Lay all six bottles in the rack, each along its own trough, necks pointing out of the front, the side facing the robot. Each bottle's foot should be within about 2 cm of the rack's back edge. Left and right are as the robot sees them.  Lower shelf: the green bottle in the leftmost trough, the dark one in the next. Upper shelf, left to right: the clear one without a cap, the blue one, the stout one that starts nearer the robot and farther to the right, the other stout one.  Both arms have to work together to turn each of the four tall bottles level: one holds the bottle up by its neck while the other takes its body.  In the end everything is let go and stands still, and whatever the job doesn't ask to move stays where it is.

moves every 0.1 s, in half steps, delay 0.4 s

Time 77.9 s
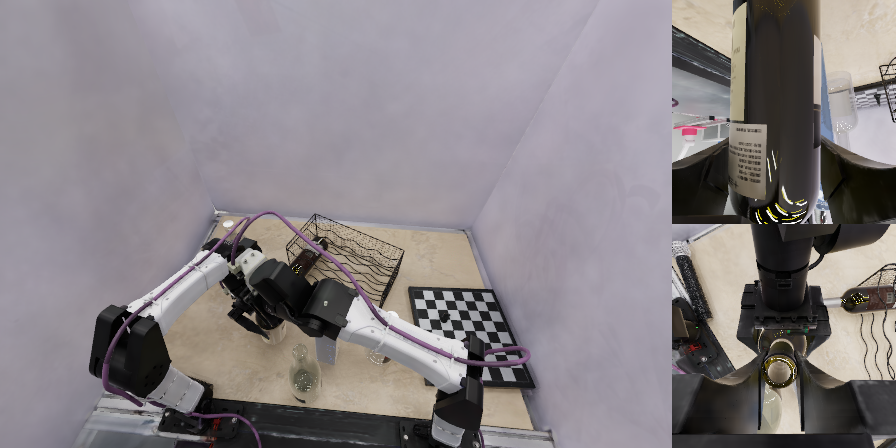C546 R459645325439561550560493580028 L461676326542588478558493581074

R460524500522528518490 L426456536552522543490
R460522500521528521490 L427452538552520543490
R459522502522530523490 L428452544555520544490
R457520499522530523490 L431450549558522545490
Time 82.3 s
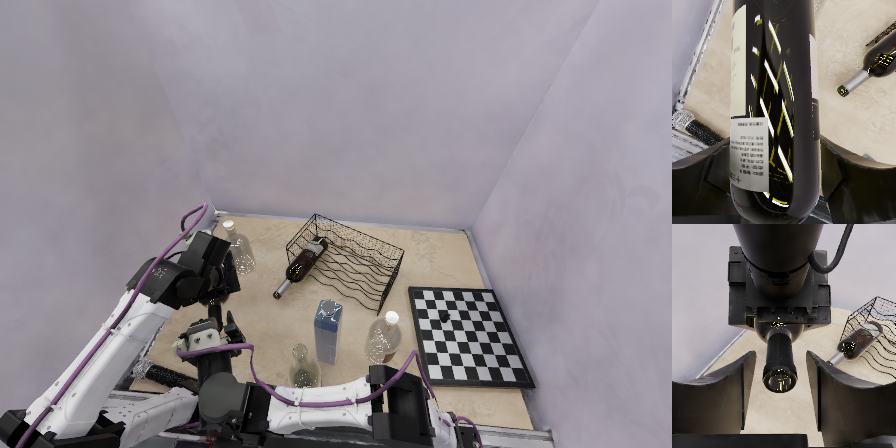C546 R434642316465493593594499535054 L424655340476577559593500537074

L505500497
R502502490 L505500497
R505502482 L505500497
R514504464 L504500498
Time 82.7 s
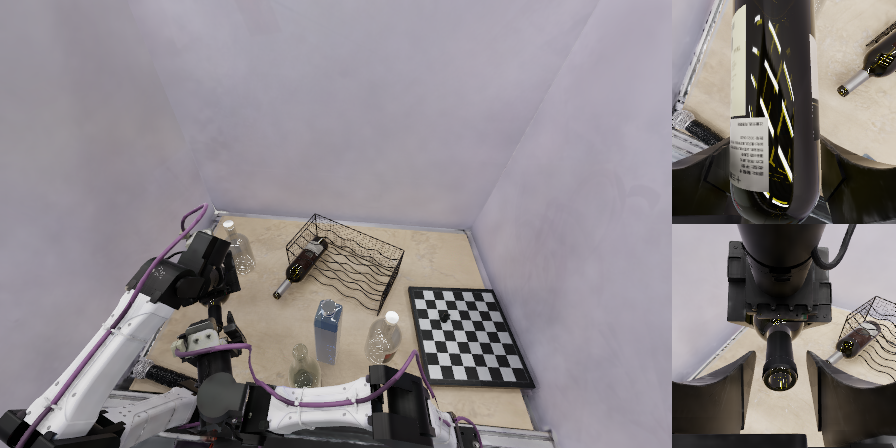C546 R434642316465494593594497535055 L424655340476577559593500537074

R524506448
R535504431
R545492423
R543478443502504508500
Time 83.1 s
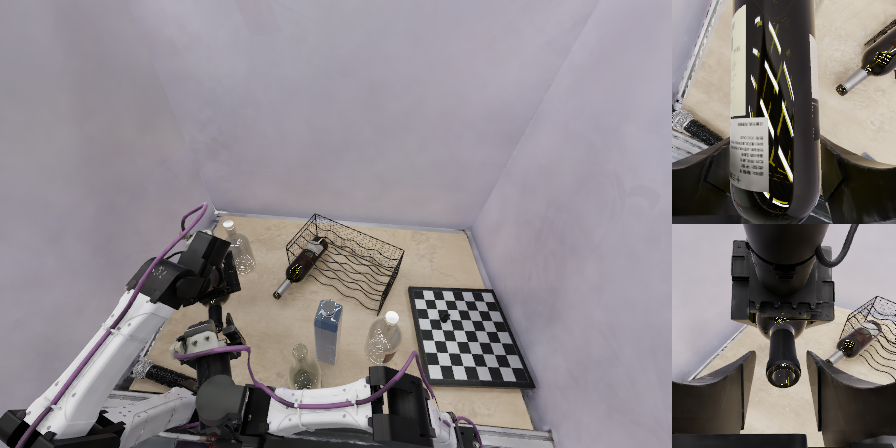C546 R434642315464494593593497536055 L424655340477577559593500536074

R553464467501504506475
R560456491502504504475
R569446518503502496481
R570436535505498496500
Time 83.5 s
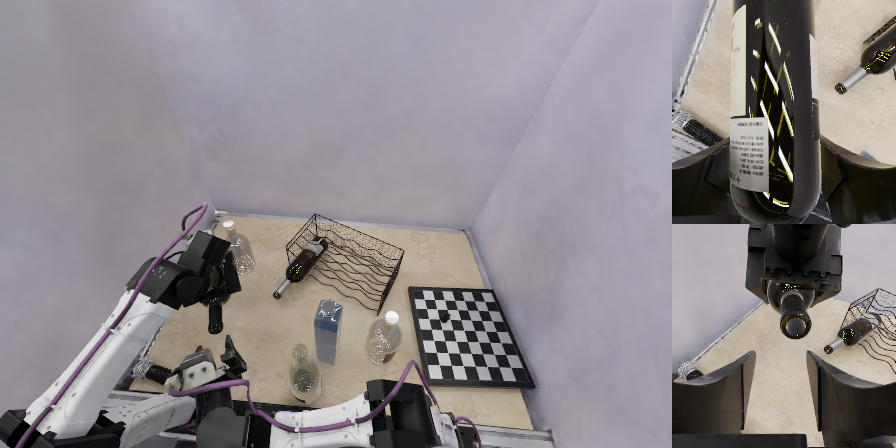C546 R435647303461495592592494538055 L425655340478578559594499535074

R563444556505494488500
R552458575506490484500
R536480578505492482500
R527498578503488479500
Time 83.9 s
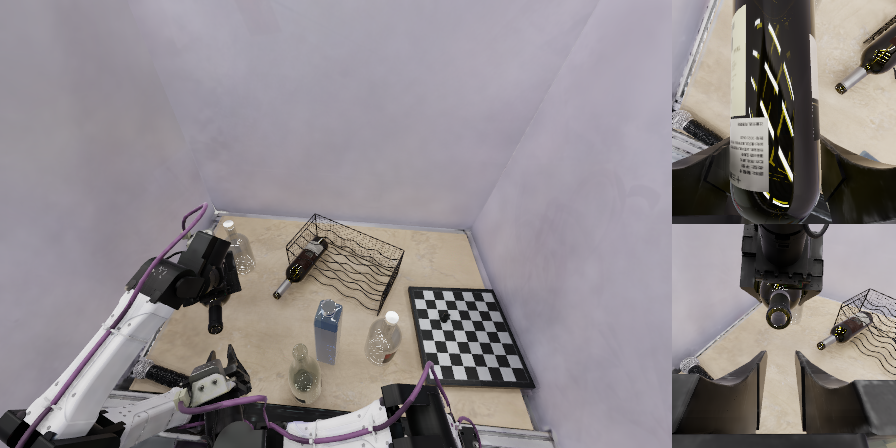C546 R443642300462494592592495538030 L425655340478578559594499535074

R521510574502484477500
R522512576499482476500
R526510581496482478500
R531510585494482478500
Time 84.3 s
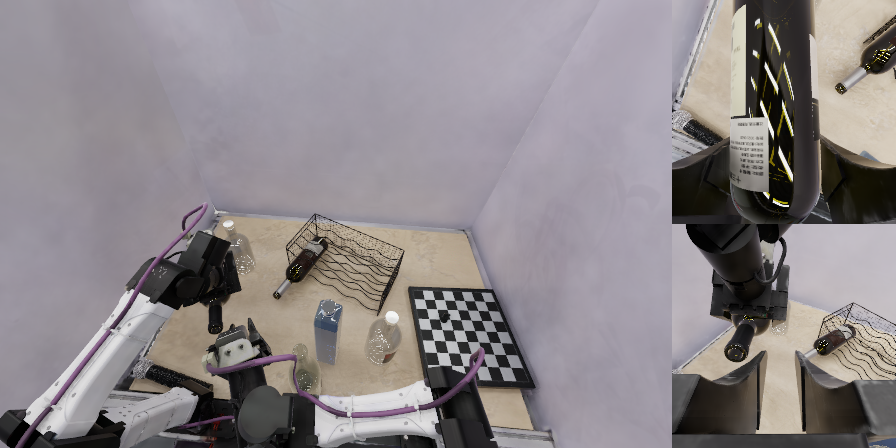C546 R452632310461494592592492538030 L425655340478578559594499535074

R531516583492480479500
R519518553492482484500
R521524552490482485500 L509504500500506500490
R525526555488482484500 L519508497500514500490
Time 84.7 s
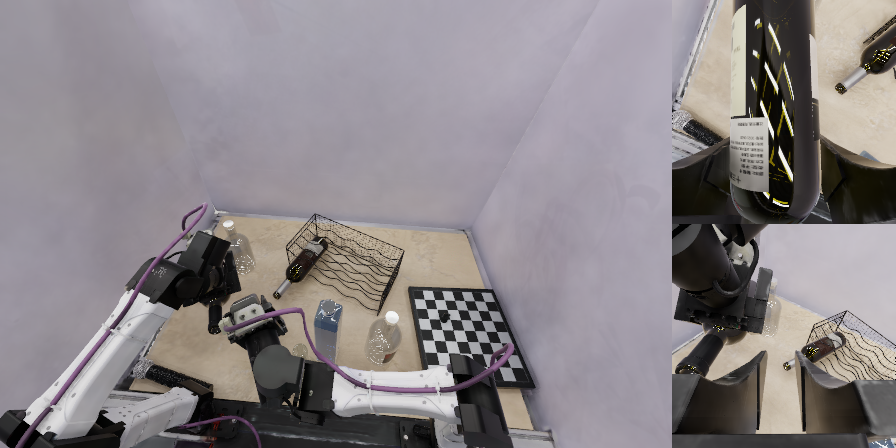C546 R457632323457498590589483542030 L425655340478578559594499535074

R533524568487480482500 L526512498500518500490
R532514556489486487500 L526512498500516500490
R534510552488486490500 L534522501498520501490
R532506547488482493500 L541534502496526502490
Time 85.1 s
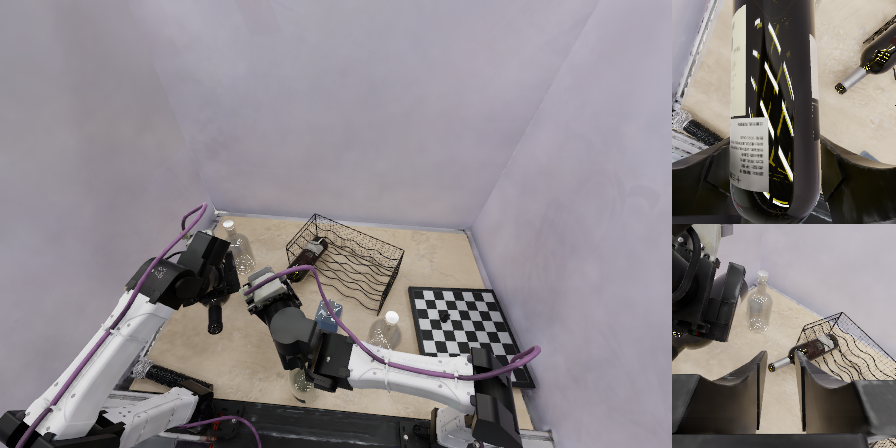C546 R462634334451505587585478548030 L425655340479577559594499535074

R540504558485480492500 L549540500496532502490
R536494551489486496500 L540540500496526500490
R537492549488486497500 L544542499496526500490
R535496541487482495500 L549544500496528500490
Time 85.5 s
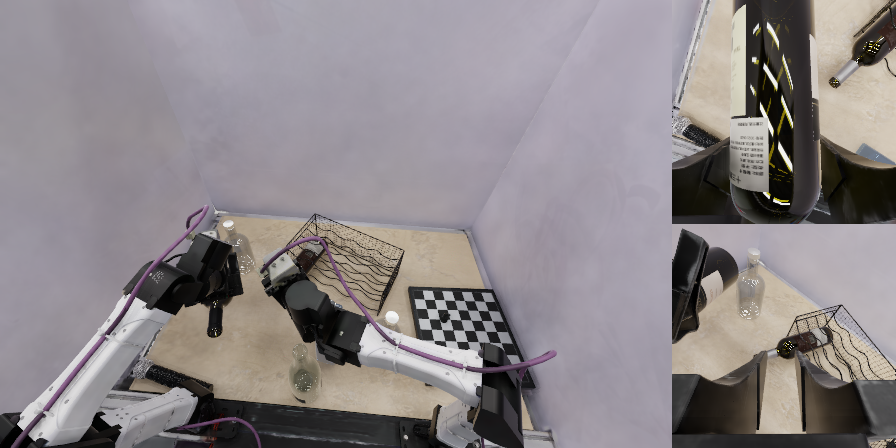C546 R467639343448516584580473554030 L428654339483577562596499527074

R543502548484480494500 L560552500496534502490
R539496543489486496500 L549546500496528500490
R540504541489484496500 L550548502497528499490
R537512535488480495500 L552548501497530499490
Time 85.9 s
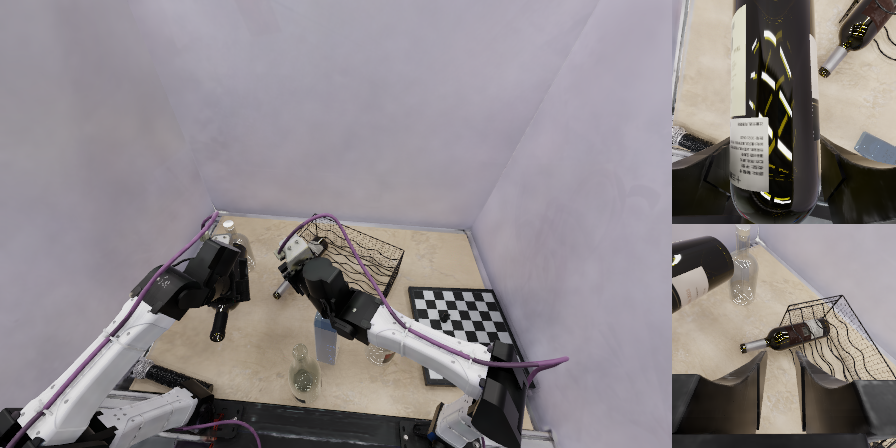C546 R474643352447526581576473559030 L432656338490577563599500516074

R546518544485478492500 L562556499498534501490
R539510543490484494500 L555550498497530499490
R538518541490484494500 L555552500497530499490
R535536539487480491500 L555556502497530499490
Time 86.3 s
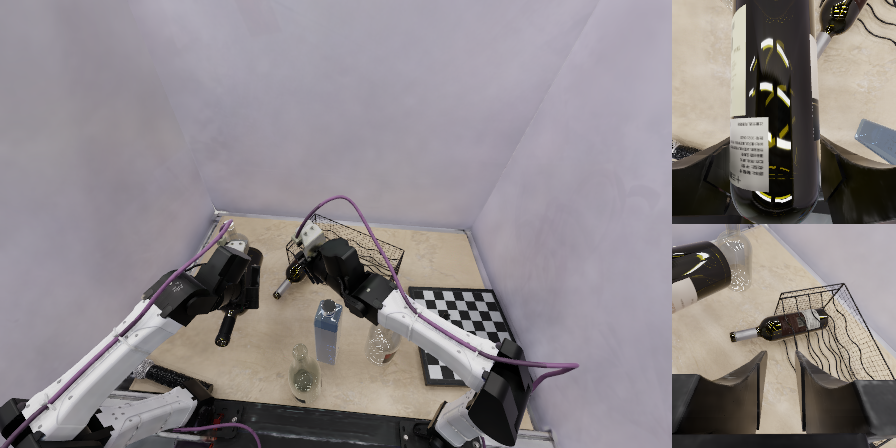C546 R482646359443536574571478566030 L440661338499578563600501501074

R544550545483478488500 L563564501496534502490
R539538543488484490500 L555556498496528500490
R540538541488484493500 L554562500494530501490
R537538535488480495500 L555566502495530503490
